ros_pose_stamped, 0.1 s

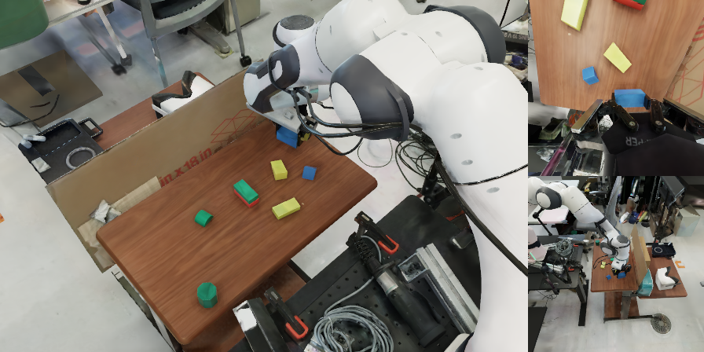R 658 -174 43, 1 0 -100, 96 28 1, 60. Camera 52 404 972, 47 -38 -79, -63 -77 0
pose: {position: {x: 0.6579, y: -0.1743, z: 0.0434}, orientation: {x: 0.598, y: 0.801, z: 0.004, w: 0.003}}
gripper: {position: 0.0595}

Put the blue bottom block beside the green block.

pose: {position: {x: 0.6342, y: -0.1278, z: 0.0682}, orientation: {x: 0.636, y: 0.772, z: -0.002, w: -0.004}}
gripper: {position: 0.0197}
